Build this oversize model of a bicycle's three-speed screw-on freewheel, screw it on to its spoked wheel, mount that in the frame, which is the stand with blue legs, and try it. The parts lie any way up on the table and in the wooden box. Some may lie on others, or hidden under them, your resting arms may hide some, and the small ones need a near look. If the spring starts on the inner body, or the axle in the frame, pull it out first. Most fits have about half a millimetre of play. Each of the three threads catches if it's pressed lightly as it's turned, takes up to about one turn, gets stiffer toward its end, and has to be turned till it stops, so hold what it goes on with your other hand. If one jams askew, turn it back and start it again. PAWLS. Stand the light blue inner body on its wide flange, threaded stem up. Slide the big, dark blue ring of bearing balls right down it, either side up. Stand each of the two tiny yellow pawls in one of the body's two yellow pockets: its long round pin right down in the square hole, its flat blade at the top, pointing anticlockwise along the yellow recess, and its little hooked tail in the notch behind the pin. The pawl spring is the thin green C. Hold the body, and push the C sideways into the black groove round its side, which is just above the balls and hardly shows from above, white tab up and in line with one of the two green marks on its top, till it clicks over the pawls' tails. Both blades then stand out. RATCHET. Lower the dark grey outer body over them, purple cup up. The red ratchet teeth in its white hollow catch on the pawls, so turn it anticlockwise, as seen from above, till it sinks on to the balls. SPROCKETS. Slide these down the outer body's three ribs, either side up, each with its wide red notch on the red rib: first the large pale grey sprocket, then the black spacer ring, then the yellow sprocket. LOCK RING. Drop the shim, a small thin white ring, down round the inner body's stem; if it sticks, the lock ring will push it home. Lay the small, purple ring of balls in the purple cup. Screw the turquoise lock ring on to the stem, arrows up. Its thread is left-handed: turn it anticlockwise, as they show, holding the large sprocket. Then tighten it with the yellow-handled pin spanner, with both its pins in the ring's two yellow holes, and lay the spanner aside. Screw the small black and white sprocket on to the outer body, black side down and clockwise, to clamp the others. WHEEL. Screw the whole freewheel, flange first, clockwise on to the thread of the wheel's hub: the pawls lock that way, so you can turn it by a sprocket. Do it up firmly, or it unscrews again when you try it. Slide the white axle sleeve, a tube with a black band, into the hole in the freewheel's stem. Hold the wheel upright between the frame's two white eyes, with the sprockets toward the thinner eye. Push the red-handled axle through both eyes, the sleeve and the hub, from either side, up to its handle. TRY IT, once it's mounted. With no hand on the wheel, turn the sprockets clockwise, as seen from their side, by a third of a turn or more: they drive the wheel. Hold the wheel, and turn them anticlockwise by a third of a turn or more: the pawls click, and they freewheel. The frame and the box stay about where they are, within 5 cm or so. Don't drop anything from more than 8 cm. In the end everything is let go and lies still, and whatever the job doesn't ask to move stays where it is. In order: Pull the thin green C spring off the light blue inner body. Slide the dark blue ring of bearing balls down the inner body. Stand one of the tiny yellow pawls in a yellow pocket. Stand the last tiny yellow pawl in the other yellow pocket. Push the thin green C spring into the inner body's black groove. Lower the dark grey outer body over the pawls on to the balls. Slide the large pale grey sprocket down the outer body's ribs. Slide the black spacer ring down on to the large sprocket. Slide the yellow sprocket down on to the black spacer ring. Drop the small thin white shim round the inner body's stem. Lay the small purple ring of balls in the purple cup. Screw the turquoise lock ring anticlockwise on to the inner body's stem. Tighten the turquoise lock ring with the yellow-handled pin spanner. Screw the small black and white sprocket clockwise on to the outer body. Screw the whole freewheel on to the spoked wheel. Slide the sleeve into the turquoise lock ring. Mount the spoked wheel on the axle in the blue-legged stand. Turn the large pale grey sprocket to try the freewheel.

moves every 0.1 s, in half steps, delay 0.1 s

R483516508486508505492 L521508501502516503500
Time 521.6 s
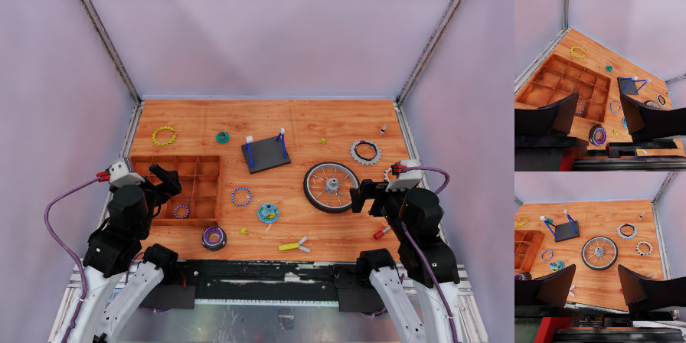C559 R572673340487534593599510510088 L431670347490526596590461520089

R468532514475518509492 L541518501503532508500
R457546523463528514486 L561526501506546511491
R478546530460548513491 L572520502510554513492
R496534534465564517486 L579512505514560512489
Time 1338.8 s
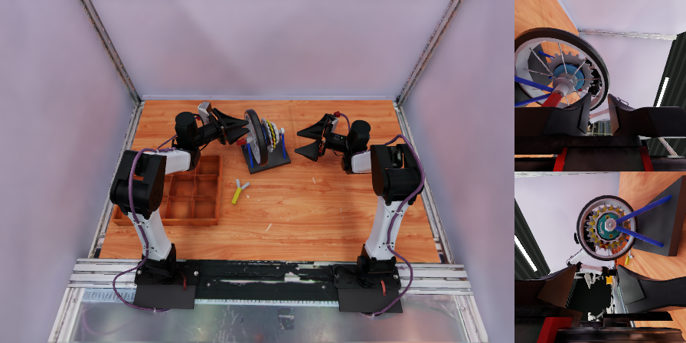C559 R530694395406500534500600498087 L488682403584503554501400505037

R495510484490496497500 L467474483512504499500
R495508486492496499500 L477478483510504500500
R494502489 L477482487510504500500
R495498494 L475484487509502498500
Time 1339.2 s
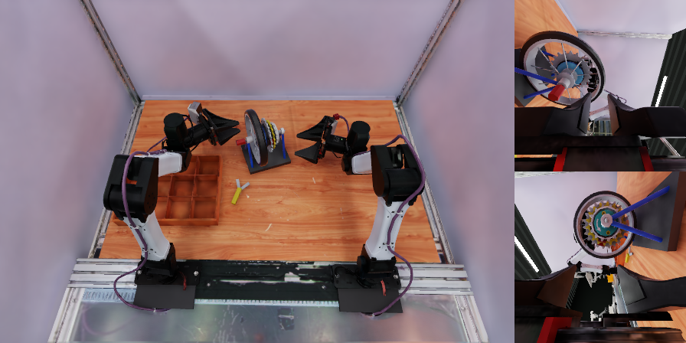C559 R530696393405502532500600494087 L482681401584502554500400504037

R496498495 L473484491509500498500
L475484491509500498500
L480482490510502500500
L480482490510502500500
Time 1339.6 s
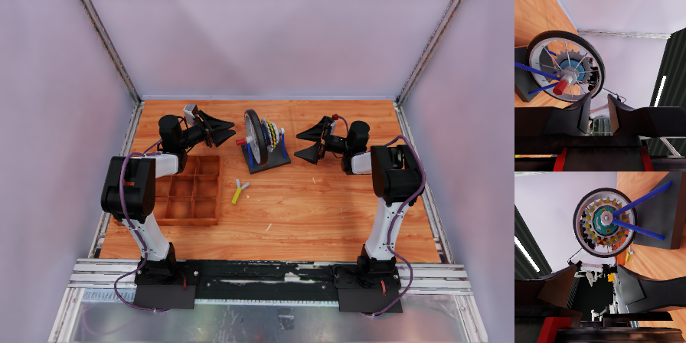C559 R529695392405502531500600493087 L478681400584502554500400504037

L481482492508500501500
L485484494508500501500
L489486496507500500500
L493490498507500500500
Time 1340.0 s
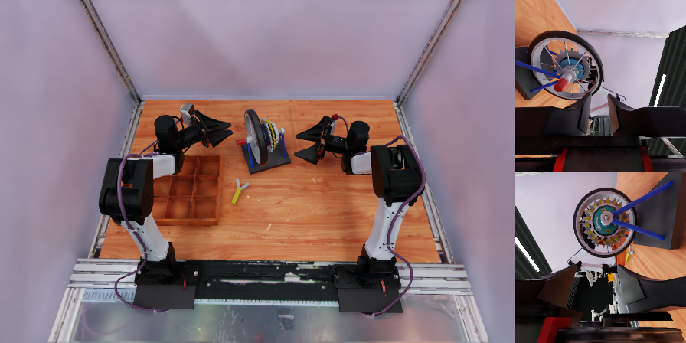C559 R529695392405502531500600493087 L476680399585501553500400503037

L496492498506500501500
L496490501506500501500
L496490501506500501500
L496490501506500501500
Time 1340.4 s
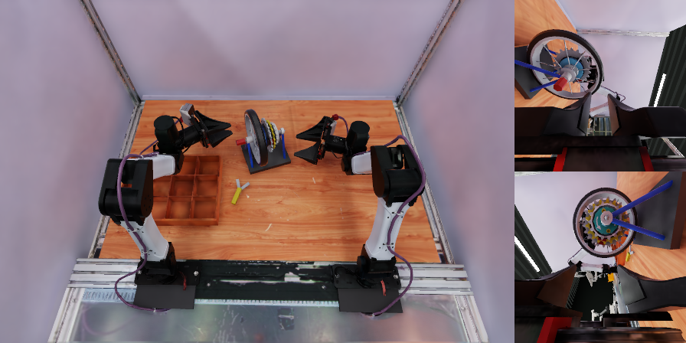C559 R529695392405502531500600493087 L476680398585501553500400503037

L497490502506500501500
L498490501
L500492500
L501492502
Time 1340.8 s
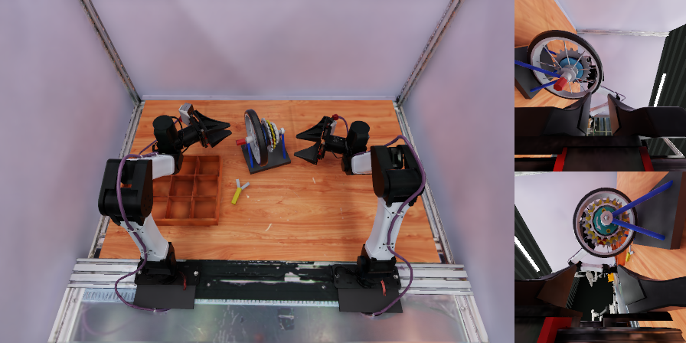C559 R529695392405502531500600493087 L475679398585501553500400502037

L500494503
hold
hold
hold
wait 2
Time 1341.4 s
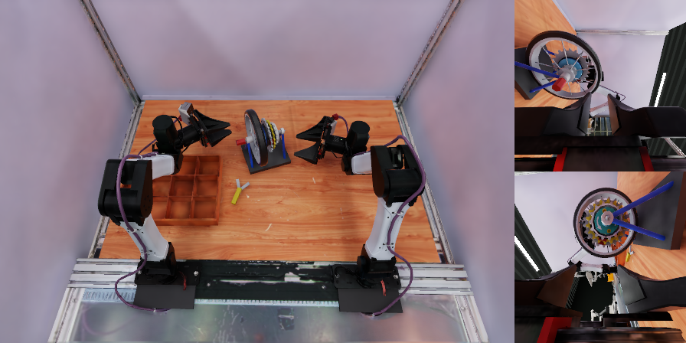C559 R529695392405502531500600494087 L475679398585500553500400501037

hold
hold
hold
hold
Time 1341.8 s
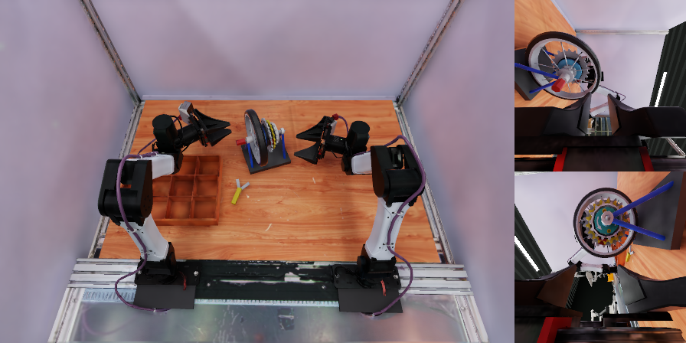C559 R529695392405502531500600494087 L475678398585500553500400500037

hold
hold
hold
hold
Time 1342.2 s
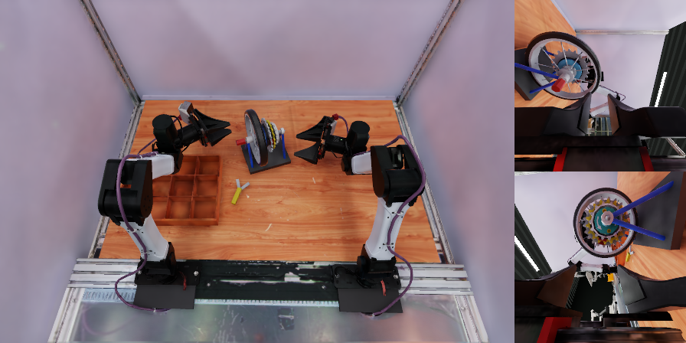C559 R529695392405502531500600494087 L475678398585500553500400500037

hold
hold
hold
hold
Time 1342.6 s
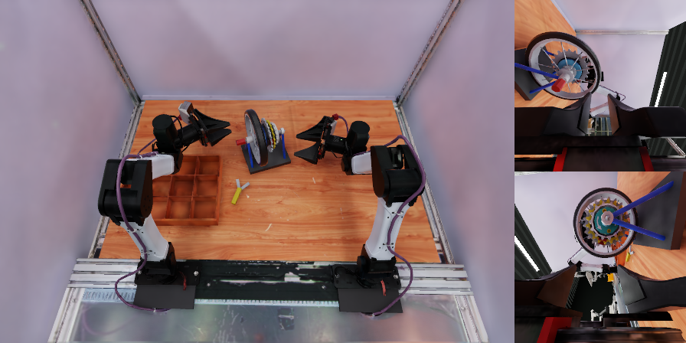C559 R529695392405502531500600494087 L475678398585500553500400500037

done
